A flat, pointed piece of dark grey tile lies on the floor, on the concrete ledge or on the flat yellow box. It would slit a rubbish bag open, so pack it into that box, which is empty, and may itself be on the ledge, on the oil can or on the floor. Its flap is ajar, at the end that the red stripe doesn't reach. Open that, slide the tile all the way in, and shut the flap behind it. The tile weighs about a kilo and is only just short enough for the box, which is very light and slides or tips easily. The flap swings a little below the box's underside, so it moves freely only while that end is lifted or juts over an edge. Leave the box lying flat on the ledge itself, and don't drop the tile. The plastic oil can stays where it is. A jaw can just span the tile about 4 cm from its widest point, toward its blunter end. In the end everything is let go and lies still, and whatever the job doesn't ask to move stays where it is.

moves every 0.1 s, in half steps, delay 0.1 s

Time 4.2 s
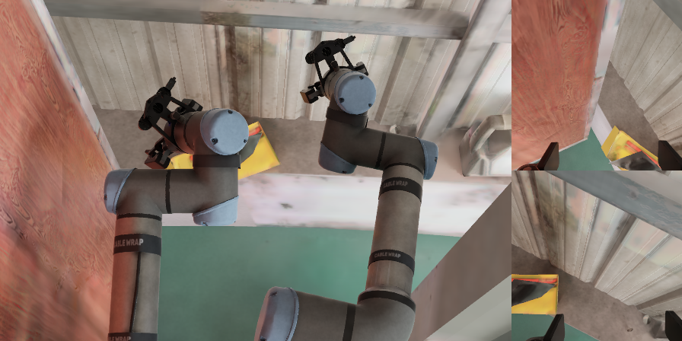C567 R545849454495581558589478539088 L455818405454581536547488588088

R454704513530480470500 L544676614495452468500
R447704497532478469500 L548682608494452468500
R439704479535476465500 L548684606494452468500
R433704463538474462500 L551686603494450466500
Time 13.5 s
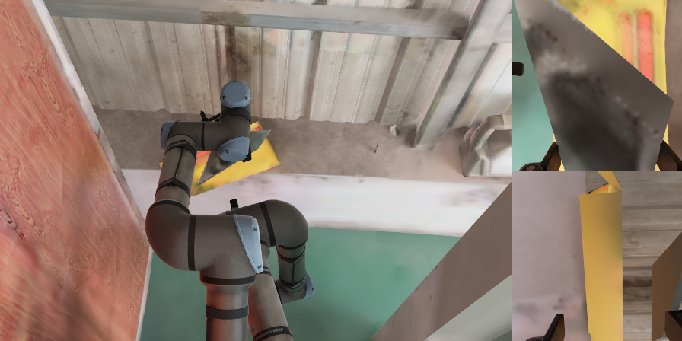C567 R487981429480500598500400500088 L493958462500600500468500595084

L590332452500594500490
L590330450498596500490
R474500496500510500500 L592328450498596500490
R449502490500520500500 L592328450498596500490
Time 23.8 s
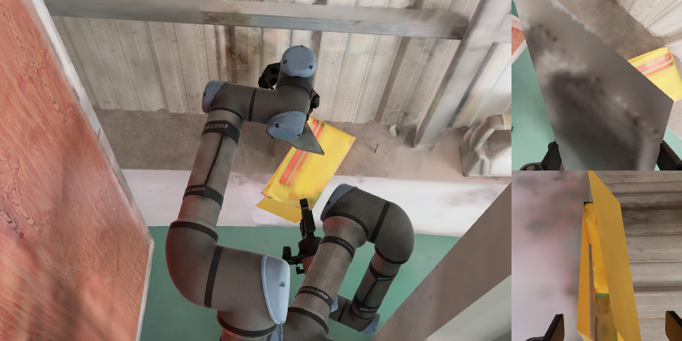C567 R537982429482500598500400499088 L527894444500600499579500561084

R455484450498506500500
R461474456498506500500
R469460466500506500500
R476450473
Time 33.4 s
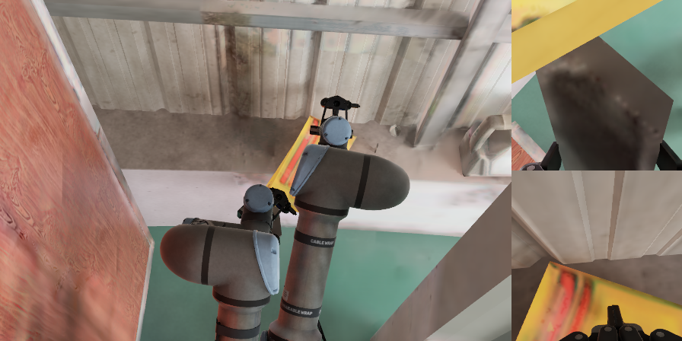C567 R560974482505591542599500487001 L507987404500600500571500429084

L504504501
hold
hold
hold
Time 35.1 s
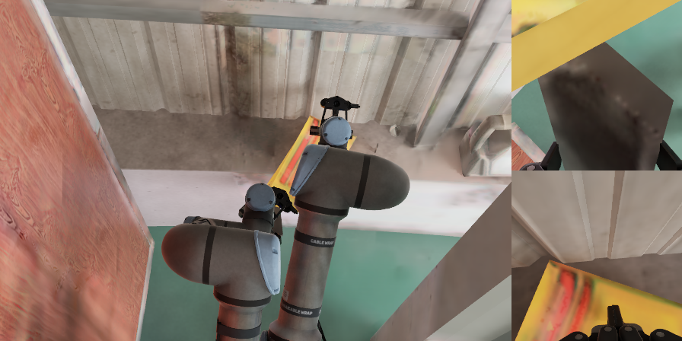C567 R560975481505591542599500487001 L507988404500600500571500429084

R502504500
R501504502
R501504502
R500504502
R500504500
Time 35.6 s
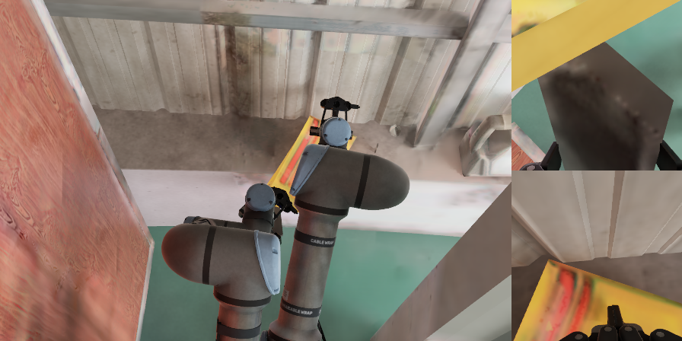C567 R560976482505591542599500487001 L507988404500600500571500429084

R500504500
R500504500
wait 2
R500500500
hold
R500498498
R500496498
R499494498
R499492498
R500492498
R500492500
R500492502
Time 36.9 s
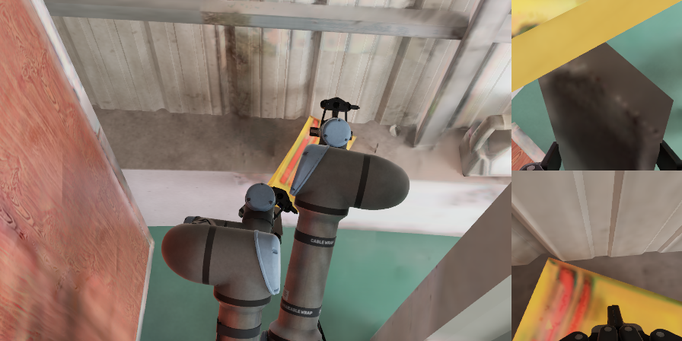C567 R560976481505591542599500487001 L507987404500600500571500429084

R500494502
R500494502
R500496502
R500498502 L506500516
R500500500 L513500532502502499490
L519500542510502492490
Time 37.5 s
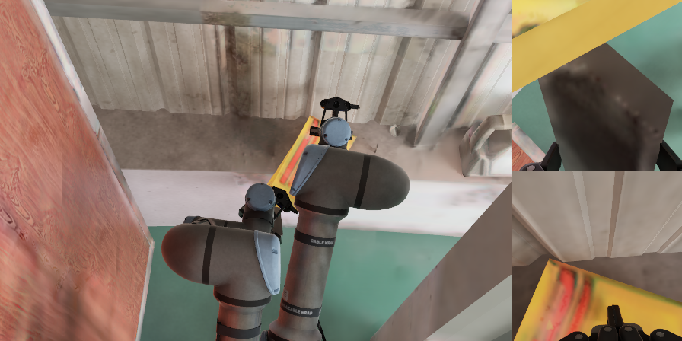C567 R560975481505591542599500487001 L507987404500600500571500429084

L523504543516502485490
L525504541524502477490
L523502541530500470490
L523504534533500467490
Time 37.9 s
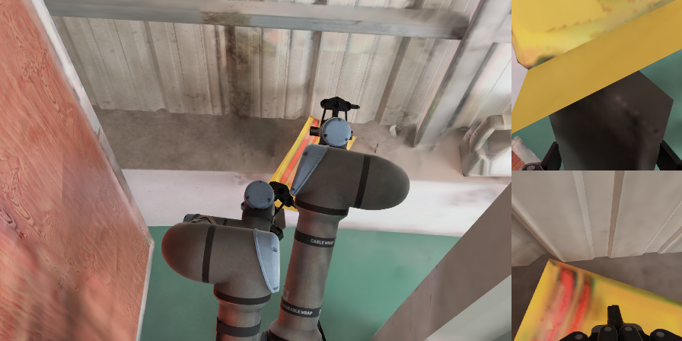C567 R560975481505591542599500487001 L510987410506600506570500429084

L523502532536500463490
L525502533536500463490
L525502533536500461490
L525502533536500463490
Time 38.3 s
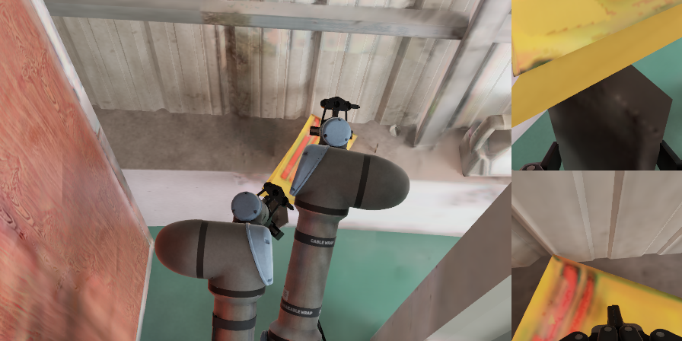C567 R560975481505590542599500487001 L513988415522595522570500429084

L523502532536502463490
L523502530535502465490
L522504530535502465490
L520506528532500469490
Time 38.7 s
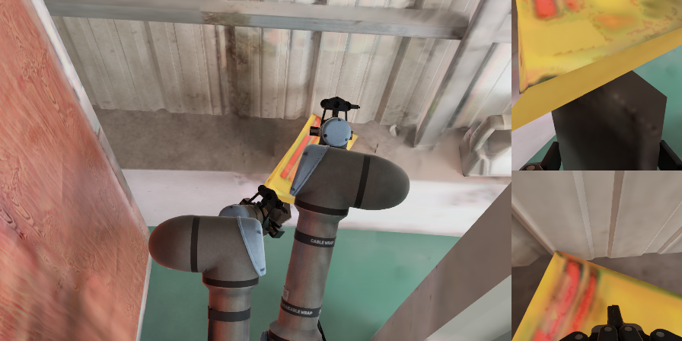C567 R560975481505591542599500487001 L515988418534588534570500429085

L519508523528500470490
L514512518522500477490
L509516513519500482490
L505514505511500488490
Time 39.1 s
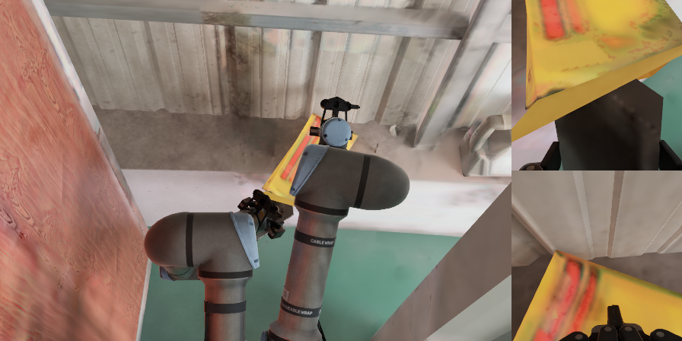C567 R560975481505591542599500487001 L518989421544578543570500429085

L503510503508500494490
L502506500505500495514
hold
L487506486
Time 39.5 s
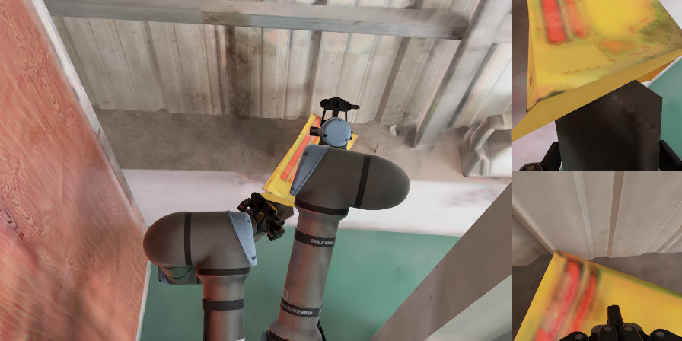C567 R560975481505591542599500487001 L518990422547575546570500429085

L472510473
L459514459
L450522445
L445524439
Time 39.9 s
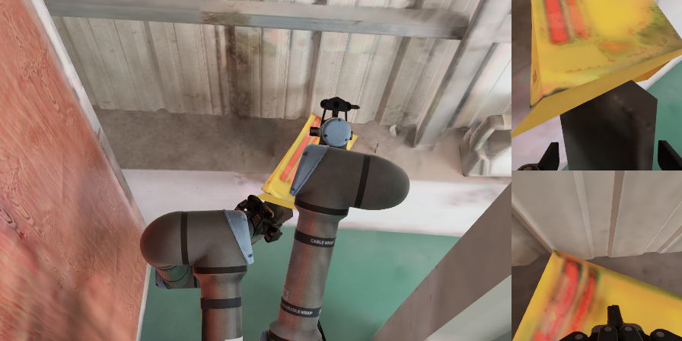C567 R560975481505591542599500487001 L515990420548574548570501429087

L443524437
L457520450
L470516464
L483510477
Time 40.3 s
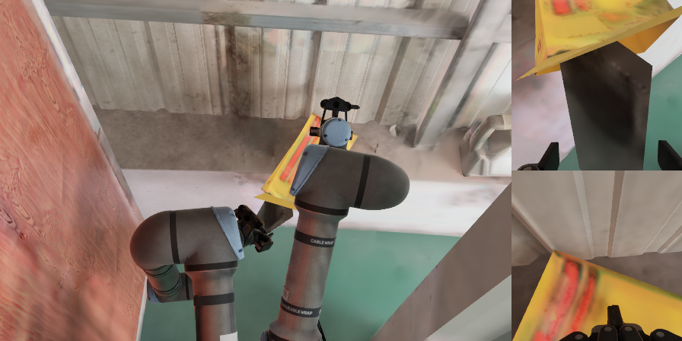C567 R560975481505591542599500487001 L509993414548574548570501429087

L491508485
L498506491
L501504496
hold
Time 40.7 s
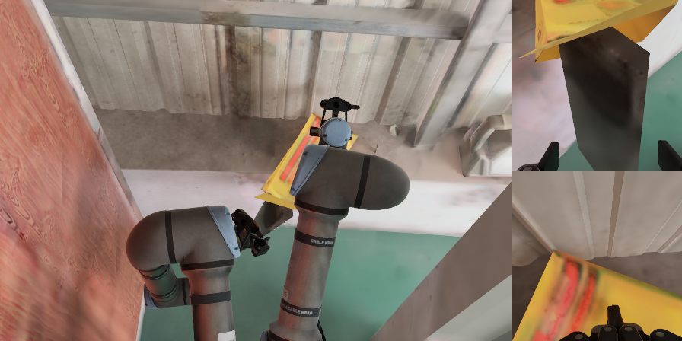C567 R560975481505591542599500487001 L507994411548574547570500429087

L503500503
L503498503
L503498503
L503498505
L501498504
L501498504
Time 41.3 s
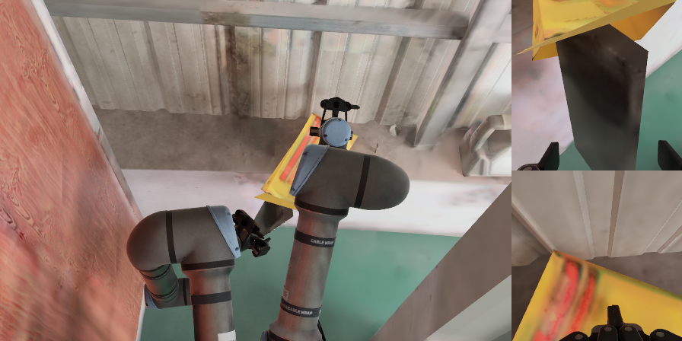C567 R560975481505591542599500487001 L507994411548574547570500429087

hold
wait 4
L496504499
L492510498
L494510499500500500460
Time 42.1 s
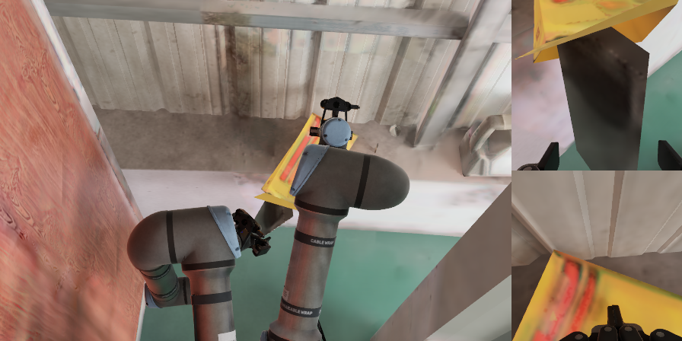C567 R560975481505591542599500487001 L507994412548574547570500429087

L495510497500500500460
L497508497498500500460
L499506498
L500492500500500498460
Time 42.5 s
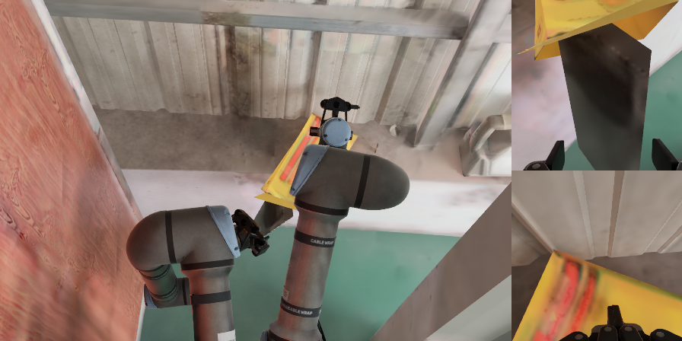C567 R560975481505591542599500487001 L507995412548574547570500429064

L503480503503500497460
R500500502 L504468509505500495460
R500502502 L505458512508500494460
L508454516510500492460
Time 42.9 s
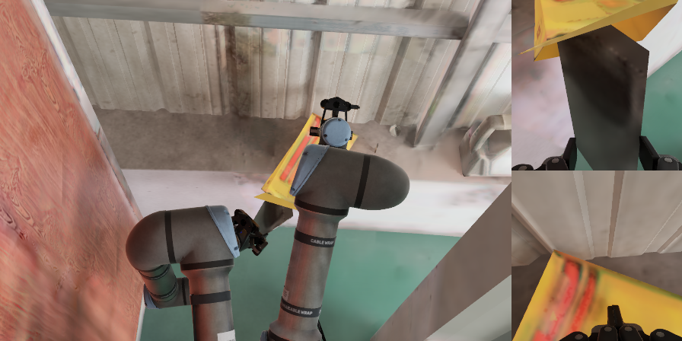C567 R560975481505591542599500487001 L507993412548574547570500429059

R500504500 L512456519511498490490
L517466531515496487490
L521474540518496484490
L525484549521494480490
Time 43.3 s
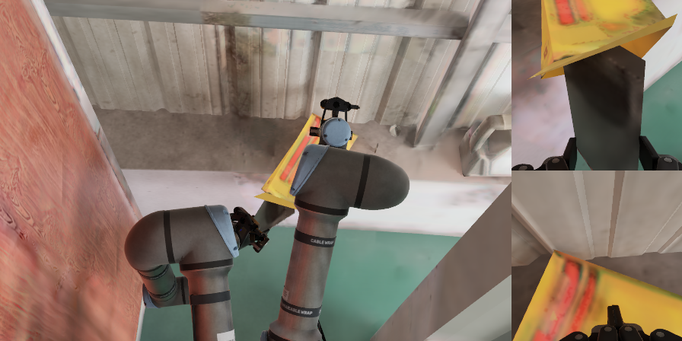C567 R560976481505591542599500487001 L509988415551569552571500429059

L528492552522494479490
L530496555522494479490
L530498555522494479490
L531498551519494482490
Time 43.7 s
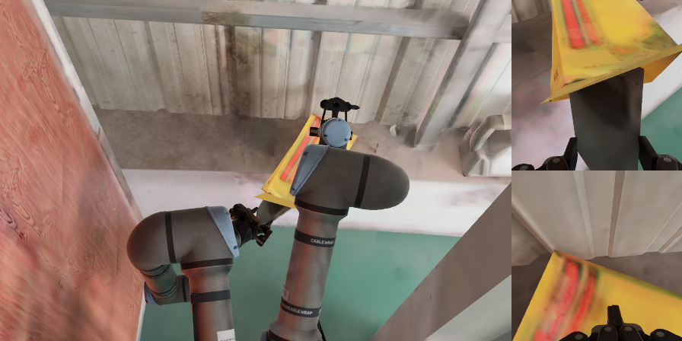C567 R560976481505591542599500487001 L511987420555560558573500431058

L529500548519494482490
L528500544516496485490
L527500540514498487490
L500500500500500500490
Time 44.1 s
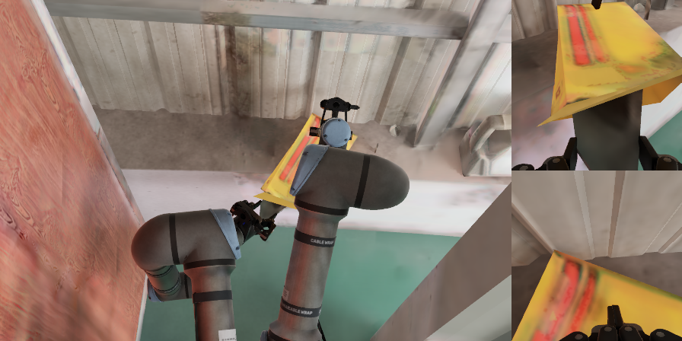C567 R560976481505591542599500487001 L514987425557553563574500433058

hold
L495500488
L491500485
L491500485
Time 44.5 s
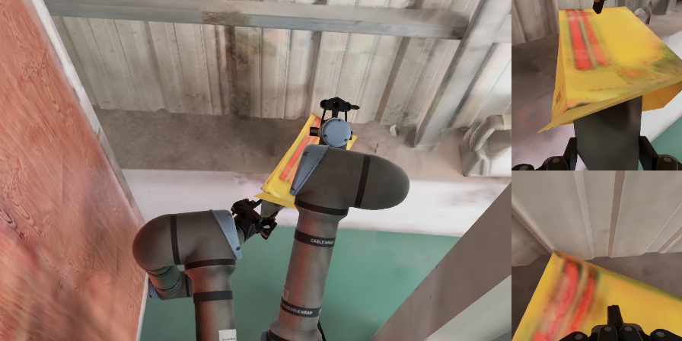C567 R560976481505591542599500487001 L515987426558551564574500433058

L493500488
L496500493
L497500495
hold
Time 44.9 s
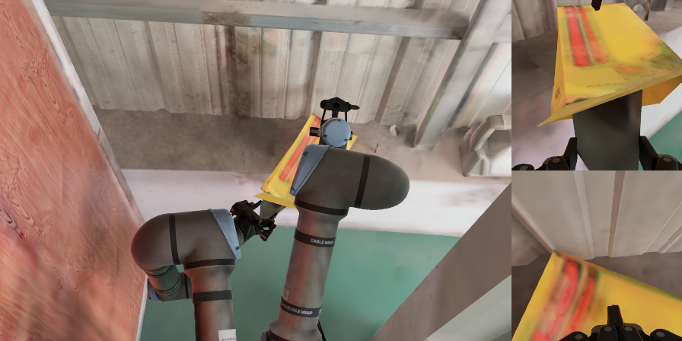C567 R560976481505591542599500487001 L514987425557553563574500433058

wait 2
L500496502502502499490
L500494502505506497490
L501492504506508493490
L502492507508508492490
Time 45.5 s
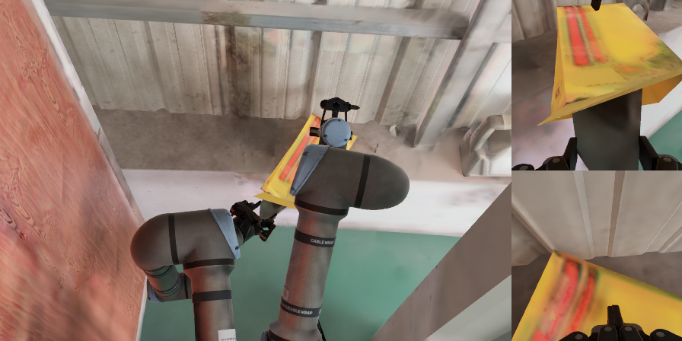C567 R560976481505591542599500487001 L514987425558553562573500432058

L504494509508506492490
L506496510508504494490
L506496510508504494490
L506498510505502495490
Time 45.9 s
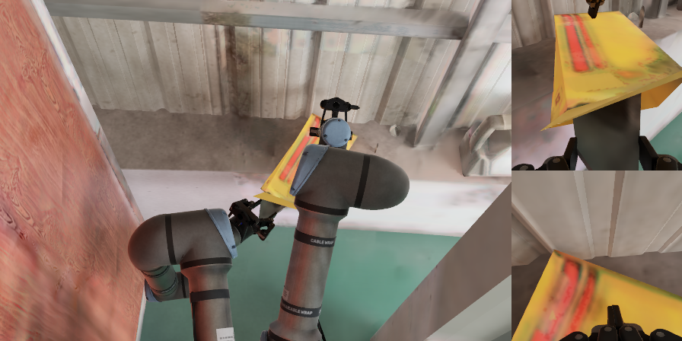C567 R560976481505591542599500487001 L514986426561549562571500430058

L506498508505502495490
L506500508505500495490
L506500508505500495490
L506500508505500495490
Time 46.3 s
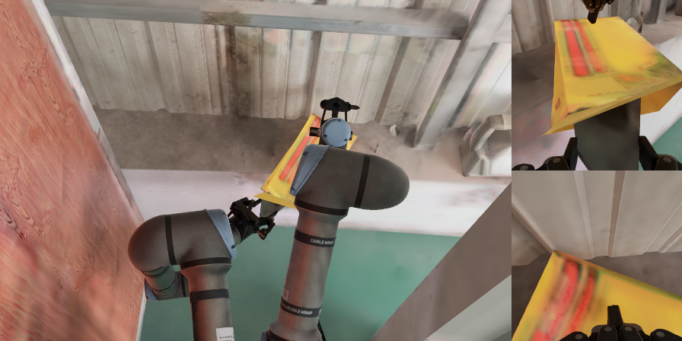C567 R560976481505591542599500487001 L515986427562546563571500430058

L506500508503500495490
L506500508
L500500500500500500490
L500500500
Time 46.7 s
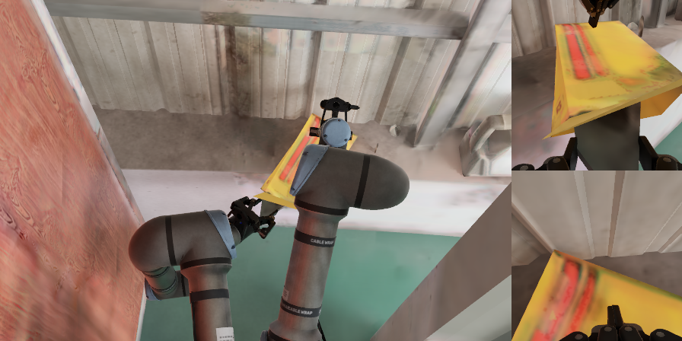C567 R560976481505591542599500487001 L515985428563544564571500430058

hold
hold
hold
hold
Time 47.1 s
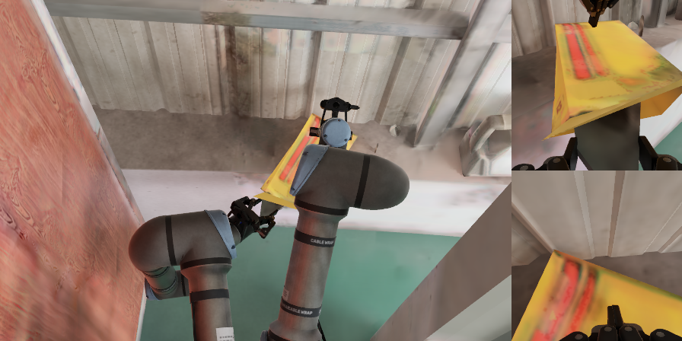C567 R560976481505591542599500487001 L515985428563544564571500430058

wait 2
L500500500500500498514
R500502500 L500500500500500498512
L490500483508498494512
L477500466514496487512
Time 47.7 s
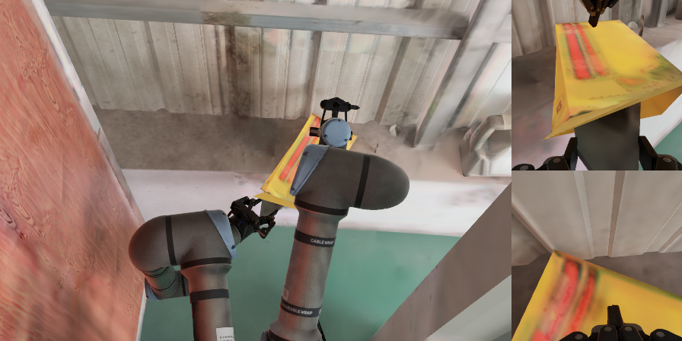C567 R560976481505591542599500487001 L515985427563544564571500430058

L469502451519494482460
L462504443521494480460
L463504442522496479460
L465504442521498480460
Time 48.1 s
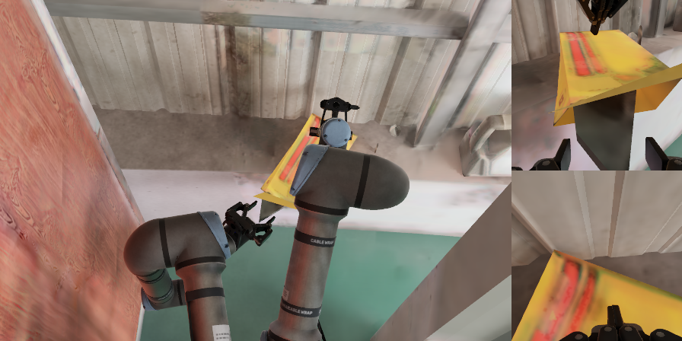C567 R560976481505591542599500487001 L511985422564534568573500431061

L466504444521498480460
L468504447519500480464
L469504449519500480479
L471504450519500480480
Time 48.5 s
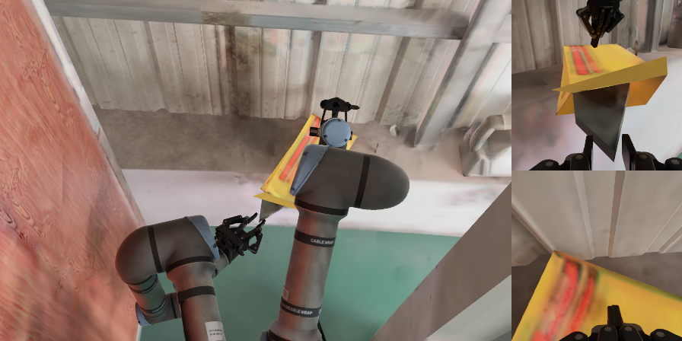C567 R560976481505591542599500487001 L507986416566524571573500432028

L478502462516500485484
L486502474511500490494
L492502484505500495500
L496502493
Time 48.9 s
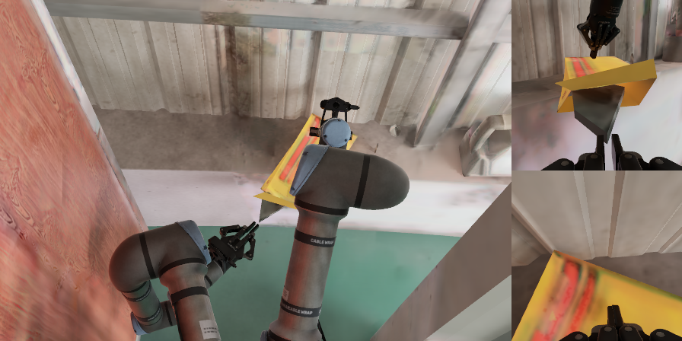C567 R560976481505591542599500487001 L505986412567514572573500432010

L499502496
hold
hold
hold
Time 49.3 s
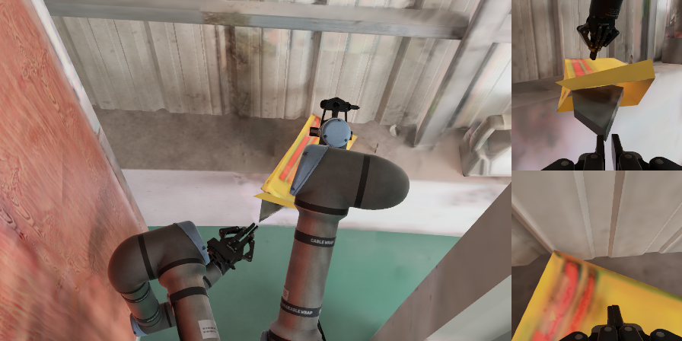C567 R560976481505591542599500487001 L504986411568514572573500432010

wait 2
L504500507505502495500
L509500515511502490500
L509500515511502490500
L514502518514502487500
L516502518516500485500
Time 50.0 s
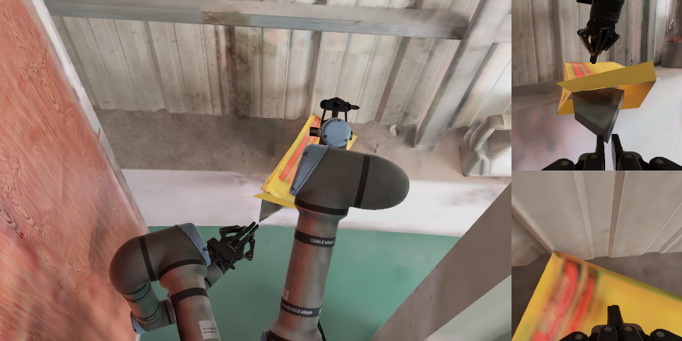C567 R560976481505591542599500487001 L505986412568509573573500432010

L515502516514500487500
L515498516511500490500
L513496515508500494500
L513494515505500497500
